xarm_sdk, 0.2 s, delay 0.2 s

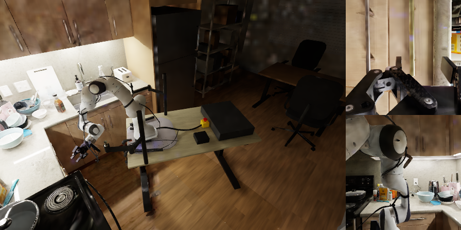R 562 133 -44, 64 70 -33, 31 16 94, 60. Camera 6 1241 1117, -20 -78 -60, -97 25 0
arm.set_servo_cartesian([561.6, 133.4, -43.5, 109.3, -6.6, 135.4])
arm.set_gripper_position(577)

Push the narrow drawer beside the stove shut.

arm.set_servo_cartesian([563.5, 134.0, -46.3, 109.2, -6.7, 135.3])
arm.set_gripper_position(581)
